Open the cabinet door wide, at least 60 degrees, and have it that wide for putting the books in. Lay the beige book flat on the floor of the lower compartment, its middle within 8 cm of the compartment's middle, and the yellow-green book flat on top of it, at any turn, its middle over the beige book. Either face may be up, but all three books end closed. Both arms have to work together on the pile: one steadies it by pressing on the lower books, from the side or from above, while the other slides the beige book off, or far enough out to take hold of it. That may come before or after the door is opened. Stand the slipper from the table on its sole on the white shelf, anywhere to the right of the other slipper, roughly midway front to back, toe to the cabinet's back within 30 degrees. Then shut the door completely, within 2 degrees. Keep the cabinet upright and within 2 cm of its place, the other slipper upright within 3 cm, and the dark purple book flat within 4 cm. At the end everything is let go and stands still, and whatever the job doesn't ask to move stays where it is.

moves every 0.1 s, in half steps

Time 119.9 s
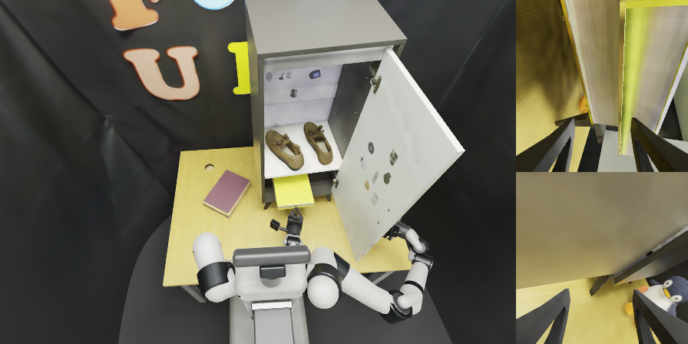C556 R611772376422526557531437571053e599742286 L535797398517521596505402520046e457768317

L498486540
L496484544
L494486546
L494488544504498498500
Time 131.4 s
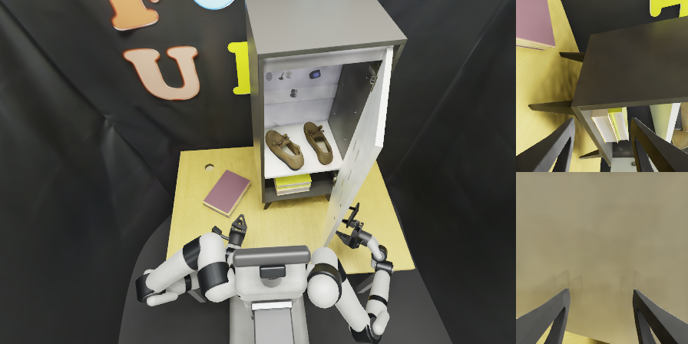C556 R573776371416510554531427562053e579758273 L471785384516514598522403510046e403737300

R447494515502508506500 Le501494512
R455494520500510508500 Le501494514
R447500525493514510500
R449494521498510508500e428532496 L494504504
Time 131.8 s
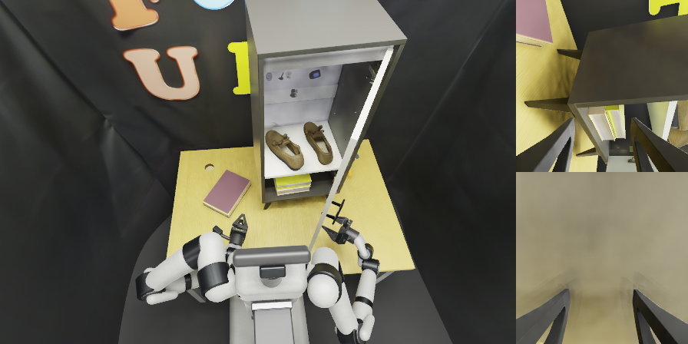C556 R560775376420507559538430560053e567764270 L472784384517514598520403510046e403736301

R451494523498512508500e420532502 L496508498
R450502533494516508500 L498504498
R456492530498512506500
R462494532498514506500
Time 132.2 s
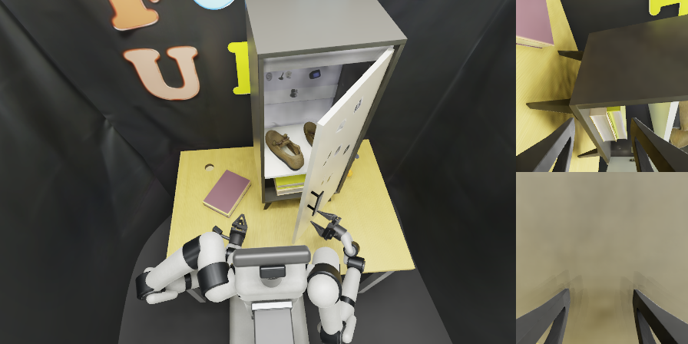C556 R550775381424506565545433559053e554769270 L472784384517514598521403510046e403736301

R458500542496518506500e423520514 Le501494512
R458494534500514506500e429518516 Le501494514
R464492538502514504500
R461496548500518502500 L498496504
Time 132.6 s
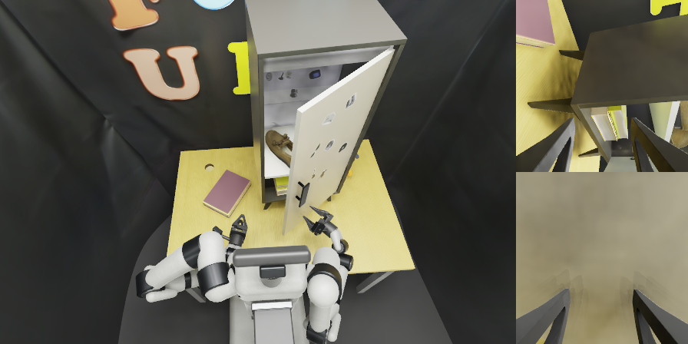C556 R542777388431507572553436556053e542772273 L472785383517514598521403510046e403735303

R466492540500514502500
R476488545504514500500
R473494557504518496500e444508537
R471492549504514498500e448506533
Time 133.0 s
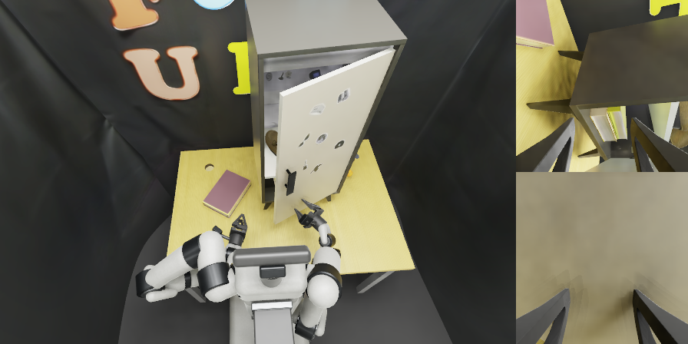C556 R535777396437507578556435551053e534773276 L472785384517514598521403510046e403735303

R495488524504508500500e487502511 Le501496510
R504492506e522500495 Le502498508
R488498529502508496500
R488496529502508496500e505504510 Le502502504
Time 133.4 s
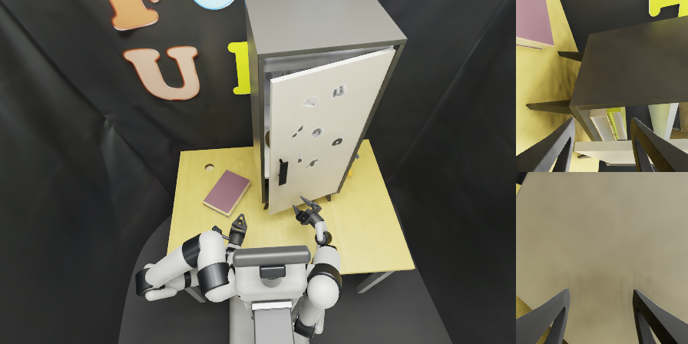C556 R533777401442507581558433547053e533773278 L472784384516514598521403510046e403735304

R480490543506510496500 L504504496
R494496530504508496500e507504512 L502504496e502500504
R486492535508508492500
R497494522506506492500e513504511 Le502500506
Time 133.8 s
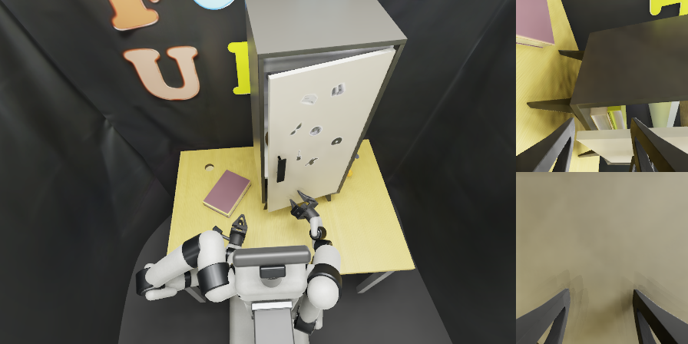C556 R531775407447506584557429542053e533774281 L472785384517514598521403510046e403735304

R488498529507506490500
R490498534509508490500
R491496524506504494500e509504517 Le502500504
R497494522506504494500
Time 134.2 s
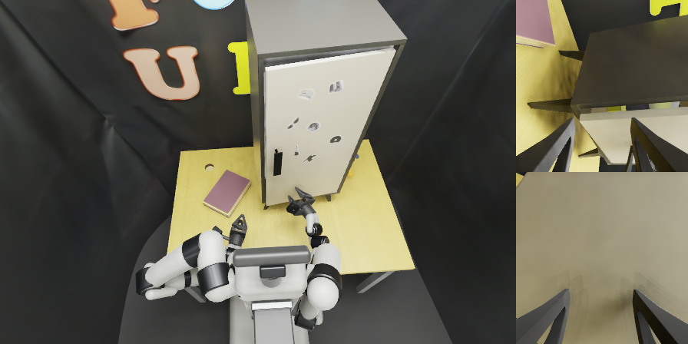C556 R529776412450506587554424536053e534775284 L472785383517514598521403510046e403734304

R497498524506504492500
R493496528508502492500
R497494518506502494500
R497494510
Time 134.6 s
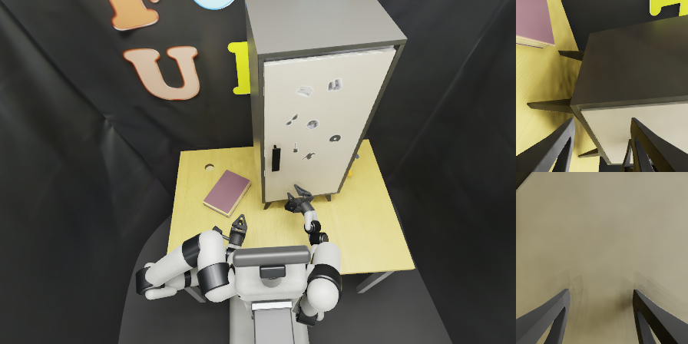C556 R529776415452505588551421533053e535775287 L472785384517514598521403510046e403734304

R509494474506498498500
R521494449510496499500
R525502437510496497500
R512506459506498498500
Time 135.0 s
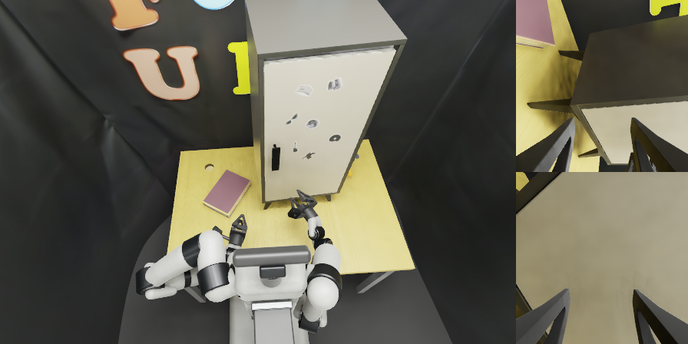C556 R531776408450502587550418530053e537775282 L472785384517514598521403510046e403734304

R510500466506498498500
R512496467506498498500
R514498467506498498500
R509500472 Le501496512
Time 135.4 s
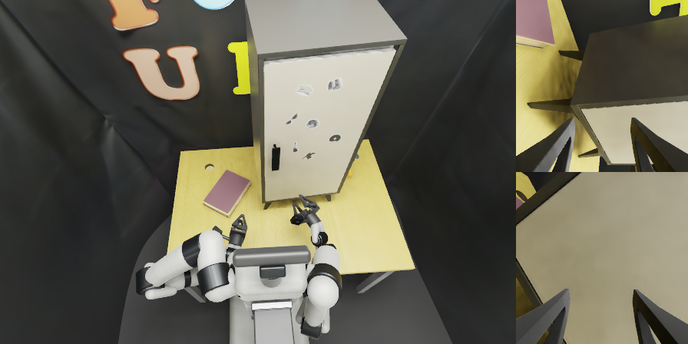C556 R534776402449499586548417528053e538773277 L472785383517514598521403511046e403734305

R509498478504498500500 Le501494512
R507498482 L500496504
R505498484e492498496 L500496504
R505498484504500498500e488498495
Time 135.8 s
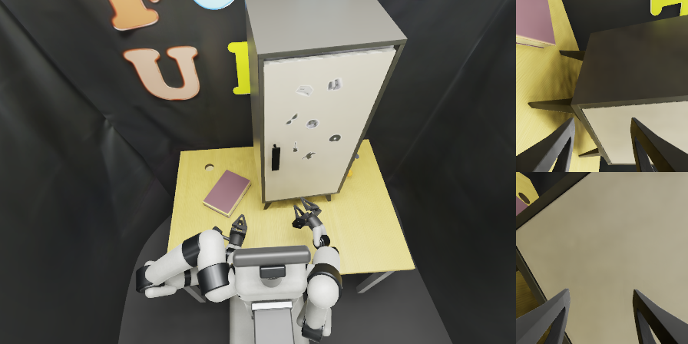C556 R535776399448498585547416527053e539773275 L472785383517514598521403511046e403733306

R507498486
R507500486
R505500490
R500498494
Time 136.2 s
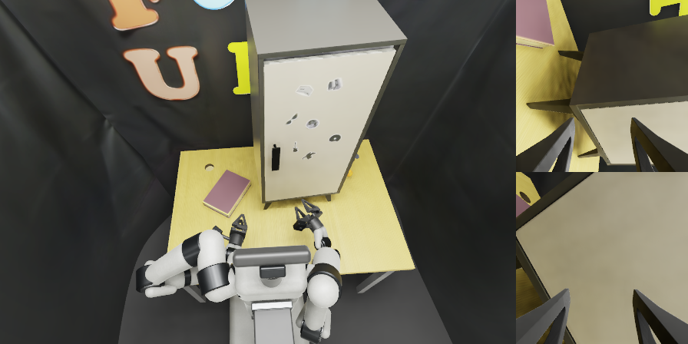C556 R536776396448498585547416526053e538772274 L472784384517514598521403510046e403733306

hold
hold
hold
hold
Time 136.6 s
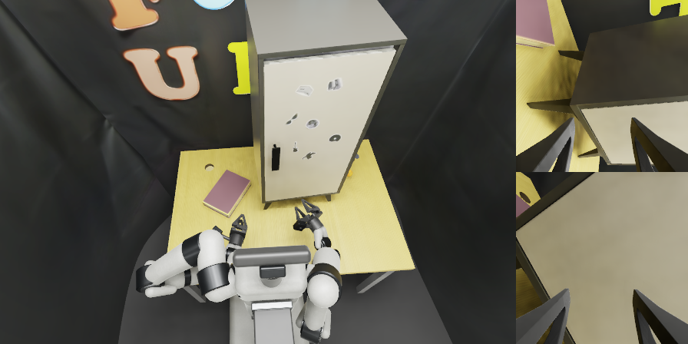C556 R536776396448497585547416526053e538772274 L472785384517514598521403510046e403733306

hold
hold
hold
hold
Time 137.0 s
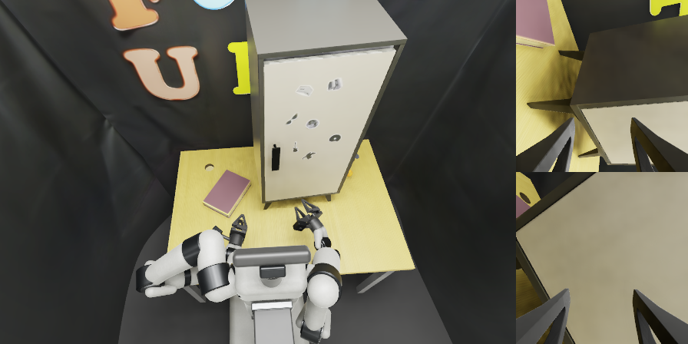C556 R536776396448497585547416526053e538772274 L472785384517514598521403510046e403733306

hold
hold
hold
hold
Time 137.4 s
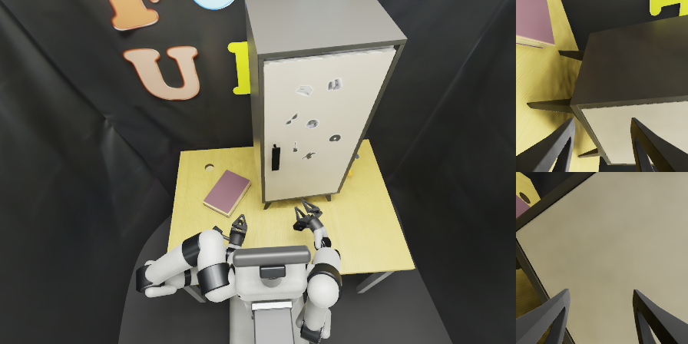C556 R536775396448497585547415526053e538772274 L472785384517514598521403510046e403733306

done
